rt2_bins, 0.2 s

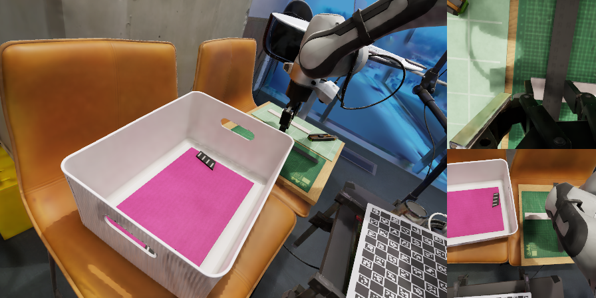R 599 -294 70, -9 -4 -100, -10 99 -3, 41. Camera 455 442 440, 33 -73 -60, -77 -57 27

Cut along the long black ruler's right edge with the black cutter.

0 117 112 138 120 143 149 132
